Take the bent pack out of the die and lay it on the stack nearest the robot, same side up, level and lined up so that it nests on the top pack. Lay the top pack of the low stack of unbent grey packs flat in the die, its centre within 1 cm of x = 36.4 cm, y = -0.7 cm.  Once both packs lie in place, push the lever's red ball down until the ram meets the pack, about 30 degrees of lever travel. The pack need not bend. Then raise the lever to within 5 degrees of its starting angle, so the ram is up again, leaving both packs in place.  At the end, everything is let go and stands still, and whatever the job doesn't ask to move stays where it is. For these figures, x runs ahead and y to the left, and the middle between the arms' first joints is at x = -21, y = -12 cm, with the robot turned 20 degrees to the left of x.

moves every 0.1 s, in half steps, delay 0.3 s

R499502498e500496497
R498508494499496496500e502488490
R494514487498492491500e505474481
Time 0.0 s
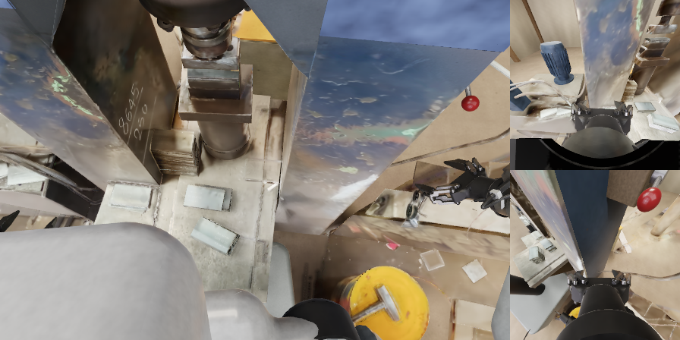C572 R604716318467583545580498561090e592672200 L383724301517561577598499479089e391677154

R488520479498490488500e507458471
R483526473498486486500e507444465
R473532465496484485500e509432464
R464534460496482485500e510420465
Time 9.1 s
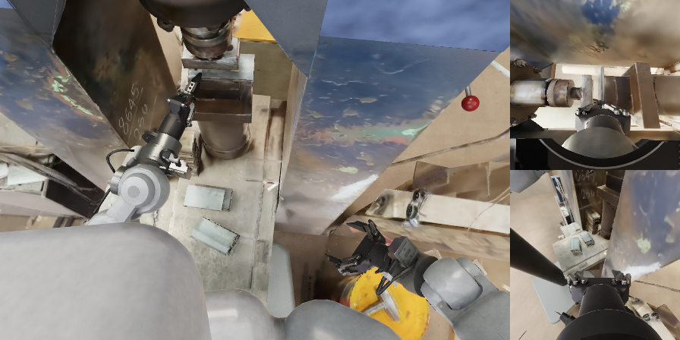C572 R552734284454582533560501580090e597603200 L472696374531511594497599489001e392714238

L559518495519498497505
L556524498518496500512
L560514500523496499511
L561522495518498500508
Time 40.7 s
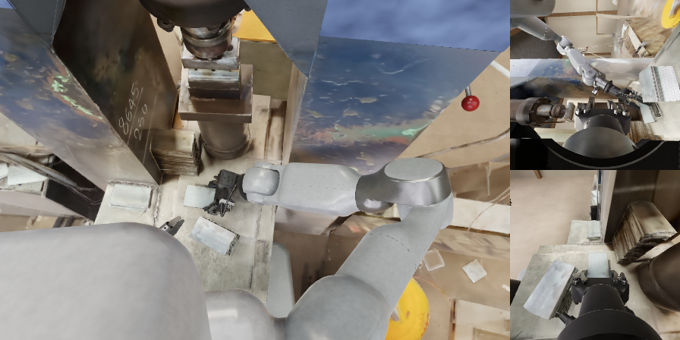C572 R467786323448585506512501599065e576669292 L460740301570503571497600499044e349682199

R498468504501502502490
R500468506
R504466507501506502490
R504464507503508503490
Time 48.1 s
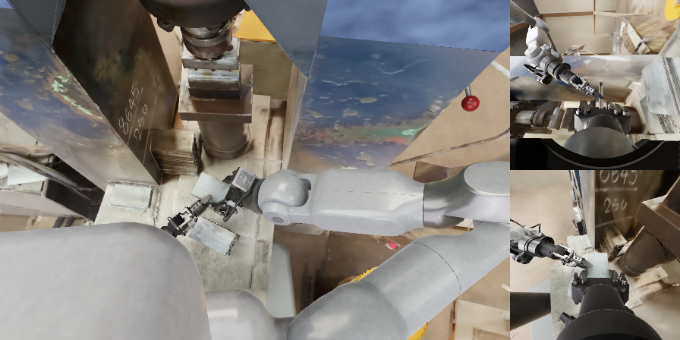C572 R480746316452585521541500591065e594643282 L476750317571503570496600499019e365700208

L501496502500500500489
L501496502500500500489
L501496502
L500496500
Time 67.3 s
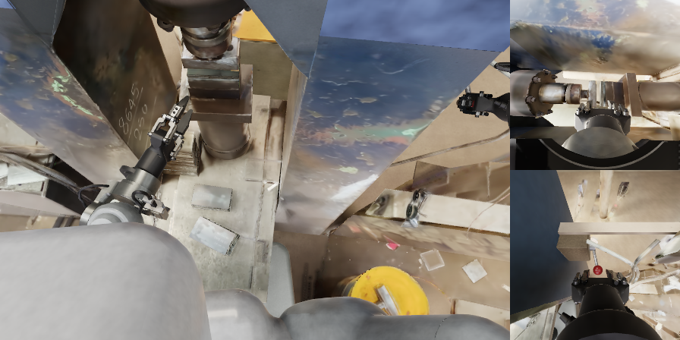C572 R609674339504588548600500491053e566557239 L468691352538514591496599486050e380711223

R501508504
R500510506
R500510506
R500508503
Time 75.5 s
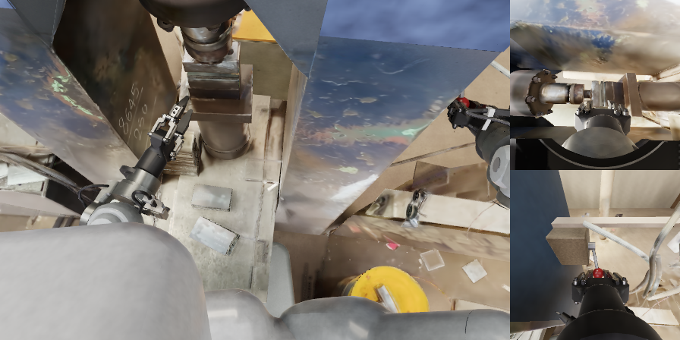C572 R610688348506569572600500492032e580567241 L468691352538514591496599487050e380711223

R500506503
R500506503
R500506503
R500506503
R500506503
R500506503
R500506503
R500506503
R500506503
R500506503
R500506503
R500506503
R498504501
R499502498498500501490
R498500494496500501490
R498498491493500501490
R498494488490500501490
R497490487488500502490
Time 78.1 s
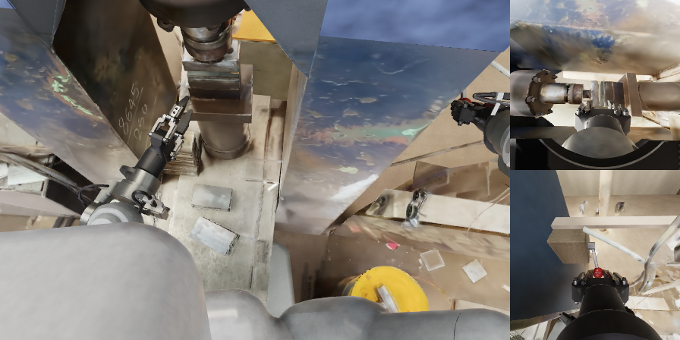C572 R609685345505579561600500491032e574563241 L468691352538514591496599487050e380711223

R498482491490498501490
R499480493490498501490
R499480493490500501490
R498478494490500501490
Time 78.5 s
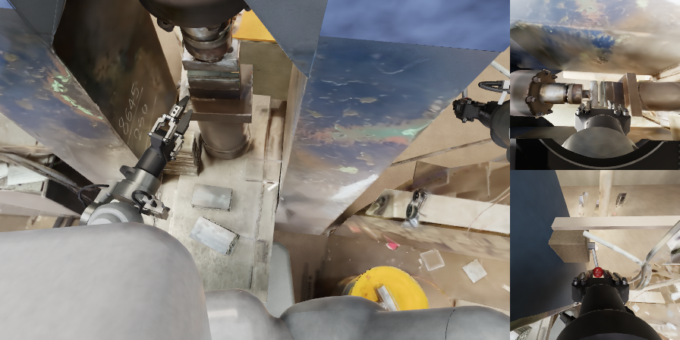C572 R609682343504583555600501491032e571560242 L468691352538514591496599487050e380711223

R499478496490500501490
R499478496490498501490
R499478498492498499490
R500480500494500500490
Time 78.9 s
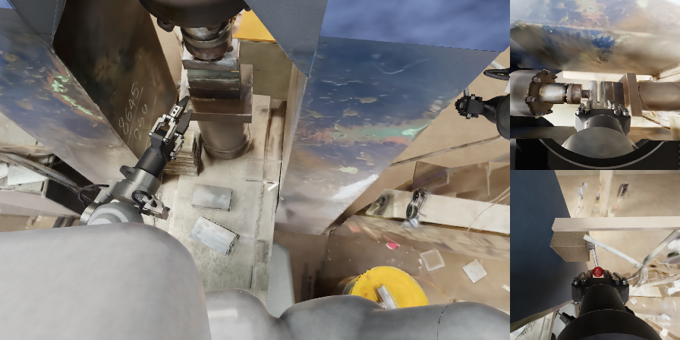C572 R609680342504587549600501491032e568559244 L468691352538514591496599487050e380711223

R498484501
R500486503
R500486503
R500488503
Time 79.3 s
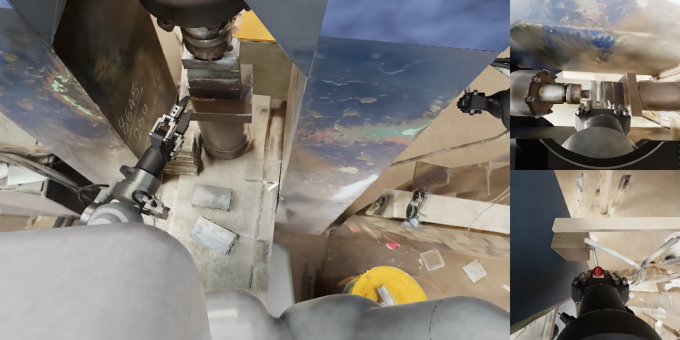C572 R609678341503590544600501491032e566558246 L468691352538514591496599487050e380711223

R500488503
R500488503
R500488503
R500488503
R500488503
R500488503
R500486503
R500486503
R500488503
R500486503500500500490
R498482501497500500490
R498482501
R498482501497498500490
R500484503e476490518
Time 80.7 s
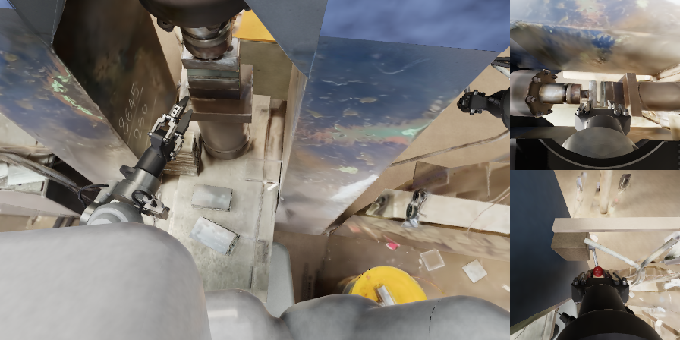C572 R609678341503590543600501491032e566558246 L468691352538514591497599487050e380711223

R500486503e476490515
R500486503
R498486504
R498486504
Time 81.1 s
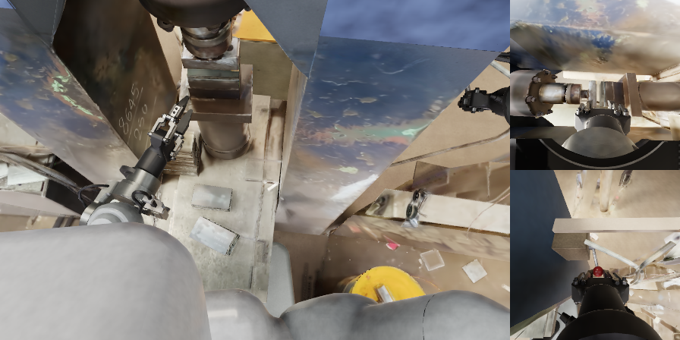C572 R609677341503591541600501491032e564557248 L468691352538514591497599487050e380711223

R498486504
R498486504
R498486504
R498486504
R498486504
R498486504
R498486504
R498486504
R500492506506500500490
R500498506510500499490
R500498506507500499517
R500496506503500500517
R500496503501500502513
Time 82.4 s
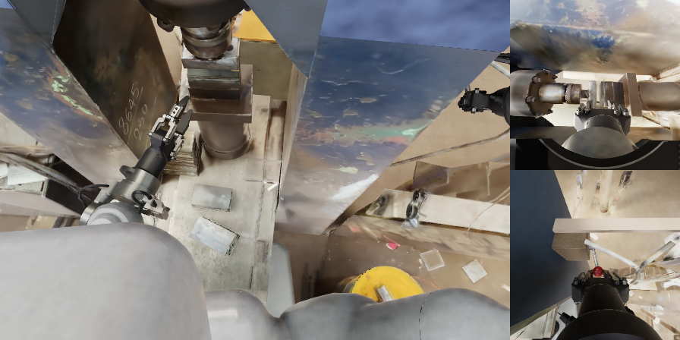C572 R609677341503590543600501491032e563556248 L468691352538514591497599487050e380711223

hold
hold
hold
hold
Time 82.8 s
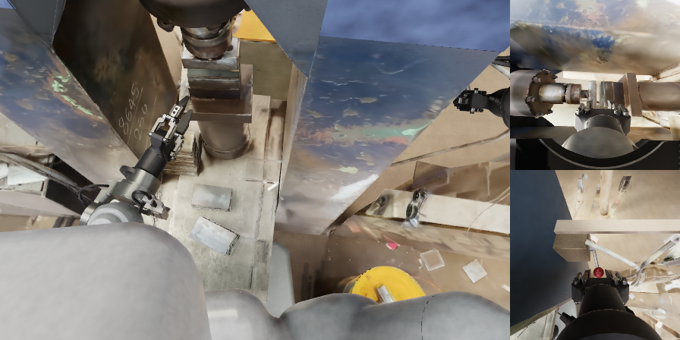C572 R609677342503589545600501492047e564556247 L468691352538514591497599487050e380711223

R500490494500500500505
R500480487500500500505
R500472484
R499478490e475486495
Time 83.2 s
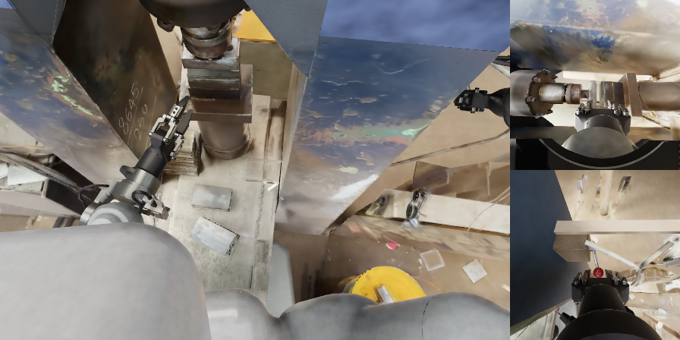C572 R609677342503589545600501491048e563556247 L468691352538514591497599487050e380711223

R499478490e475486498
R500478484
R500474484
R498472486
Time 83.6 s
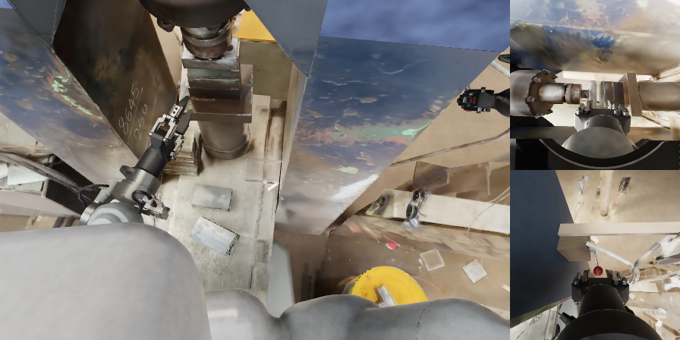C572 R609672339502589545600502491052e560554244 L468691352538514591497599487050e380711223

R498472486
R498474486e471486496
R501486492e475490505
R502496496
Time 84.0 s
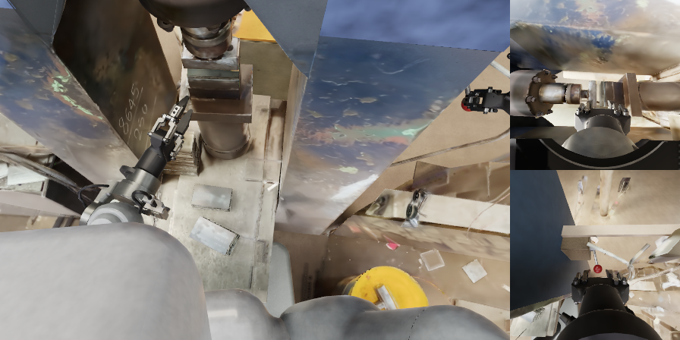C572 R608667336502589545600502491052e557552242 L468691352538514591497599487050e380711223

hold
hold
hold
hold
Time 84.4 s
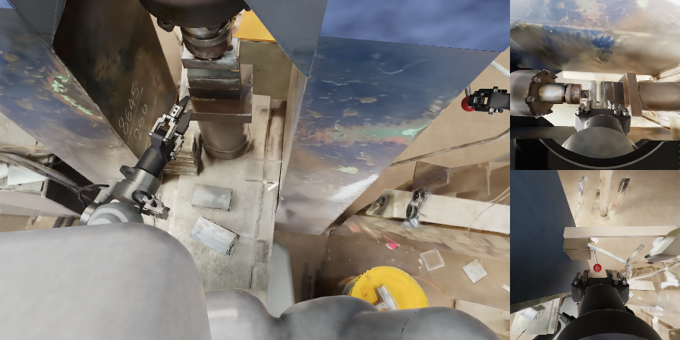C572 R608664335503589545600501491052e554551242 L468691352538514591497599487050e380711223

hold
hold
hold
hold
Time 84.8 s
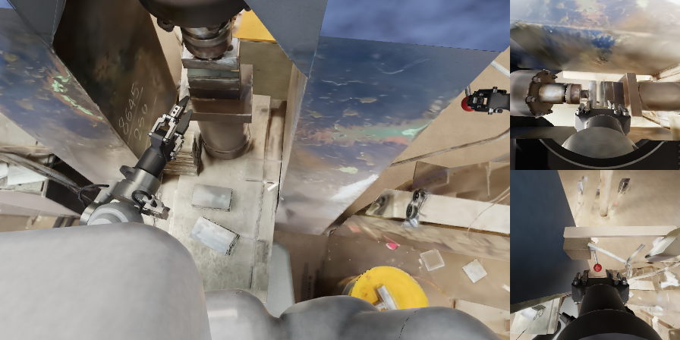C572 R608665335503589545600501491052e554551242 L468691352538514591497599487050e380711223

hold
hold
hold
hold
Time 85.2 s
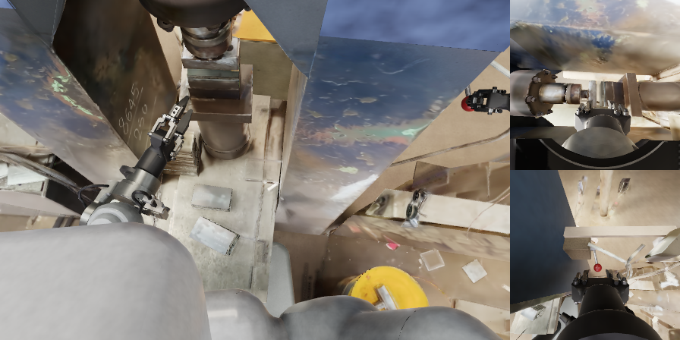C572 R608665335503589545600501491052e554551242 L468691352538514591497599487050e380711223

hold
hold
hold
hold
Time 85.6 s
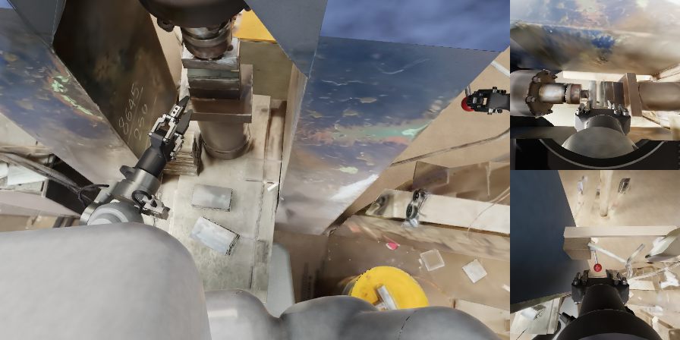C572 R608665335503589545600501491052e554551242 L468691352538514591497599487050e380711223

done
